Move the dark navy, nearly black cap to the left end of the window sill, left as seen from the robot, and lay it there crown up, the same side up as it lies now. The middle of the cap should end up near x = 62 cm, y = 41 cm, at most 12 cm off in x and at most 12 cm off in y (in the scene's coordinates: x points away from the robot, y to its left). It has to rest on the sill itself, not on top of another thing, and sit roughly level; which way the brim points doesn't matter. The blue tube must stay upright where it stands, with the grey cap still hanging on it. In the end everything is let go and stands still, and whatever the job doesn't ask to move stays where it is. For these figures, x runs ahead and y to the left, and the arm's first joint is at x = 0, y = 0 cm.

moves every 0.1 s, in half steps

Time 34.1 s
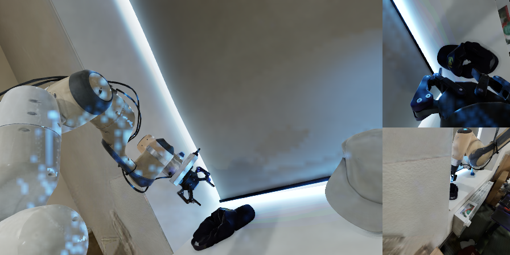C499 R490566502538592512412540474088e445454389

R493492484
R496494490
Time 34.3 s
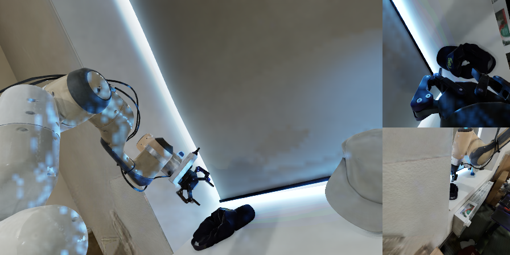C499 R489565501538592511412539473088e445454388

R498498496
hold
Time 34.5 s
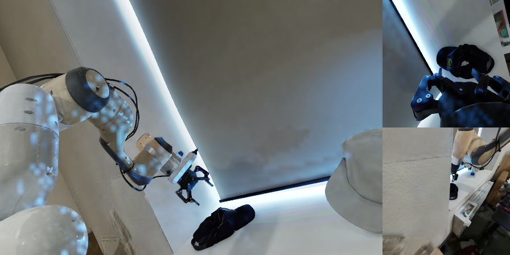C499 R489565500538592511412539473088e445453388

R500504502
R502502504
R502502504
R502502504
R500502504
R500502506
R500502506
R500502506
R500502506
R500502506
R502502504
R502502504
R502502504
R502502504
R502502504
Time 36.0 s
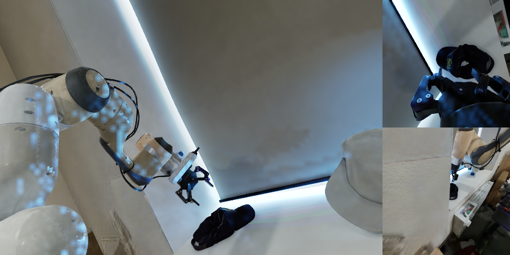C499 R489565500538592511412539473088e445453388

R502502504
hold
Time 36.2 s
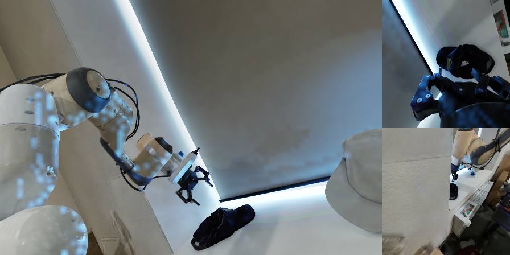C499 R489565501537592511412539473088e445453388

hold
hold
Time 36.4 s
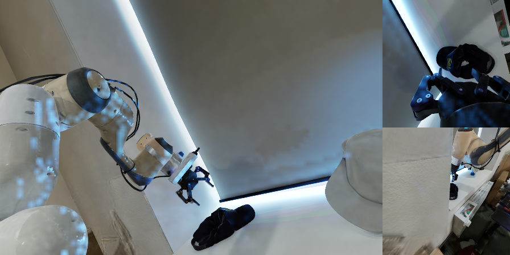C499 R489565501537592511412539473088e445453388

hold
hold
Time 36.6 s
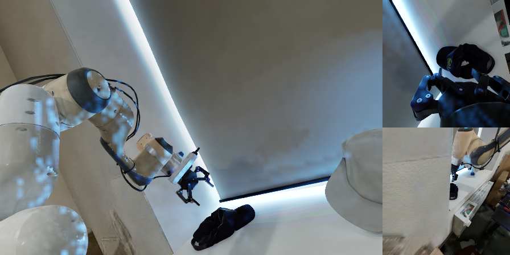C499 R489565501537592511412539473088e445453388

hold
hold
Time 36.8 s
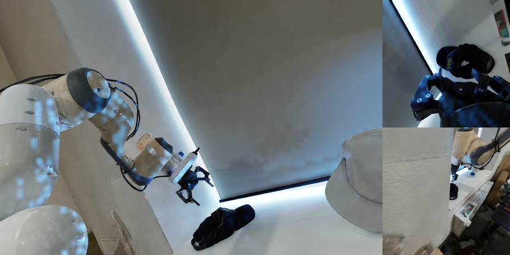C499 R489565501537592511412539473088e445453388

hold
hold
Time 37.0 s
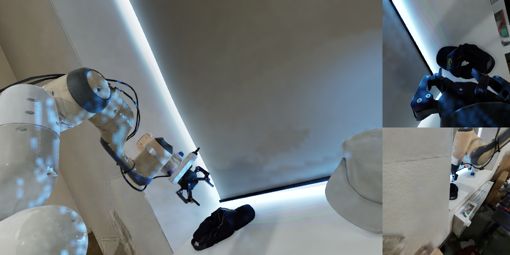C499 R489565501537592511412539473088e445453388

done
